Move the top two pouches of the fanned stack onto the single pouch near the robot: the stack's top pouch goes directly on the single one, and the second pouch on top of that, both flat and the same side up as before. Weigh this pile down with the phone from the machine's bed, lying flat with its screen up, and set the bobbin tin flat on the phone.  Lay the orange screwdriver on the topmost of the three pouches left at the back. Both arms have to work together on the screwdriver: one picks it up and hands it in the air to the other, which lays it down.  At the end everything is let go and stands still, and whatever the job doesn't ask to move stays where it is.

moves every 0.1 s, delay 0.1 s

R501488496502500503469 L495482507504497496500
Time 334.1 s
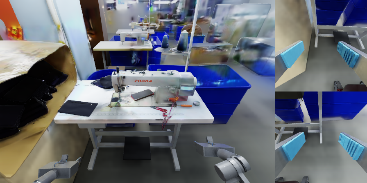C533 R591672373500568574600502499074e597632254 L404687356499568574600498503075e402634235 E500534

R505475493505501505469 L489465514508494491500
R506472491505501505489 L488459516509493489500
R505472491505501506500e530496489 L488460515509493490500
R505472491505501506500e536494489 L487460516509493490500
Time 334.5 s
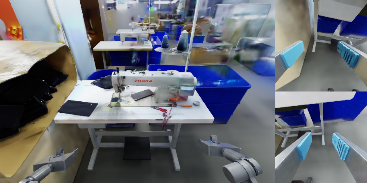C533 R591661370495563578599511497045e600632250 L400673362501559581598485510075e400634236 E500534

R507473491505500504500 L487460516509494490500
R506471492505500505500 L488460515509494490500
R505473491505501506500 L488460515509493490500
R505473491505501506500e520494489 L487460516509493490500
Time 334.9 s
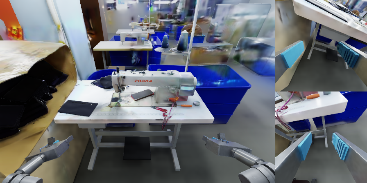C533 R592649366490556582598519499044e610630245 L395654369500546589594469516075e400634238 E500534

R505472491505501506500e522493490 L487459517509493490500
R505472491505501505500 L487460516508493490500
R505472491505501505500 L488460516509493489500
R505471491505500506500 L488459516509494490500
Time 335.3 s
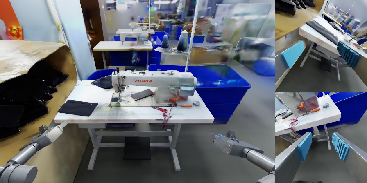C533 R594637362486549586596528499044e616629241 L389636376497533594586453519075e402633245 E500534

R504472491505500506500 L487459516509494490500
R504471491505501506500 L487458516509493490500
R504471492505501506500 L488460515509493490500
R503484495503500503500 L492478509505496494500
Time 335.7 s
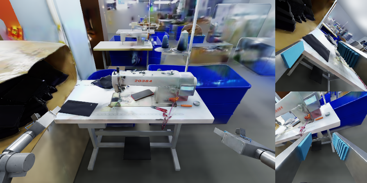C533 R595625358483542589593537501044e618628237 L384617383492520598576438518075e406632253 E500534

R502496499 L497497502
R502499501 L499503500
R501499501 L500503500
L500502499
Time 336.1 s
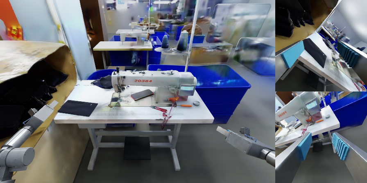C533 R596623357482540590592539501044e619628236 L383612385491516598573434517075e408631256 E500534

R501498501
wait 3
B504498500
B509495500
B513493500
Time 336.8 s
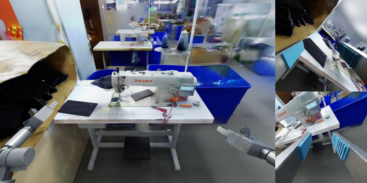C533 R596623357482540590592539501044e619628237 L383613385491516598573434518075e408631256 E500534

B515492500
B516491500
B516491500
B516491500
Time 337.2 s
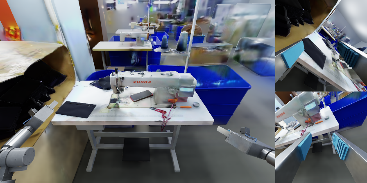C534 R600620355482540590592539501044e623625234 L387610382491516598573434518075e411629253 E500534

B516491500
B516491500
B516491500
B516491500
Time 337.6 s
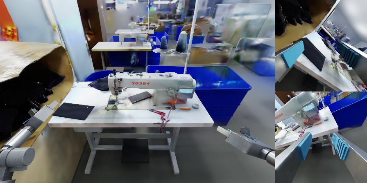C534 R602621353484540590592539500044e623626232 L389611384492516598574434517075e411630254 E500534

B516491500
B516491500
B516491500
B516491499
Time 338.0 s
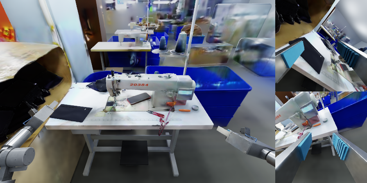C534 R598622350483540590592539500044e620627229 L385612379491516598573434517075e409631250 E500534

B516491499
B516491500
B516491500
B516491500
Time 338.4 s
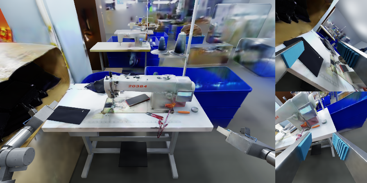C533 R600623355482540590592539501044e623628234 L386613382490516598573434518075e411632253 E500534

B516492500
B516492500
B516491500
B516491500
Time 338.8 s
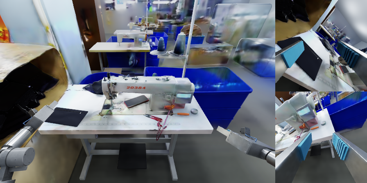C534 R597621352483540590592539500044e619626231 L384611382492516598573434517075e407630253 E500534

B516491500
B516491500
B516491500
B516491500
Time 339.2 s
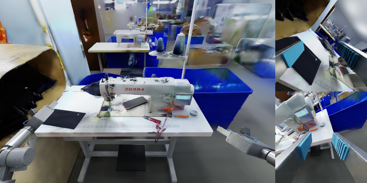C533 R601621354484540590592539499044e622626232 L388611385493516598574434517075e410630256 E500534

B516491500
B516491500
B516491500
B516491499
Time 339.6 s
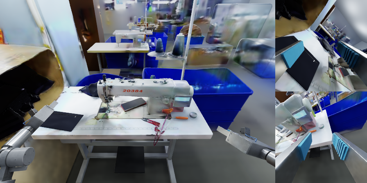C534 R599622352484540590592539500044e620627231 L386612383492516598574434517075e409631254 E500534

B516491499
B516491500
B516491500
B516491500
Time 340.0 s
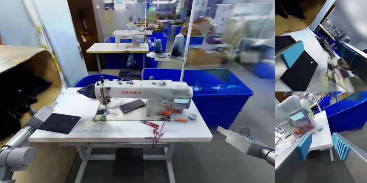C534 R599624351484540590592539499044e619629229 L387614383493516598574434516075e408632254 E500534

B516491500
B516491500
B516491500
B516491500
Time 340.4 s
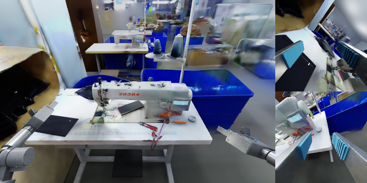C534 R599625350484540590592539500044e620630228 L386615380492516598574434517075e409634251 E500534

B516491500
B516492500
B515492499
B515491500
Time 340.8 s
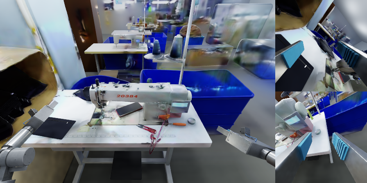C534 R596627350483540590592539500044e618632229 L383617380492516598574434517075e406636251 E500534

B515491500
B516491500
B516491500
B516491500
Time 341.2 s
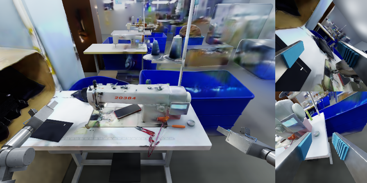C534 R599619354484540590592539500044e620624233 L386609385492516598574434517075e409628256 E500534

B516491499
B516491499
B516491500
B516491500
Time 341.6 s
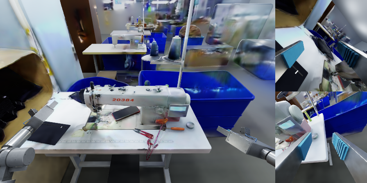C534 R599623352484540590592539499044e620628230 L386613383492516598574434517075e409632254 E500534

B516491500
B516491500
B516491500
B516491500
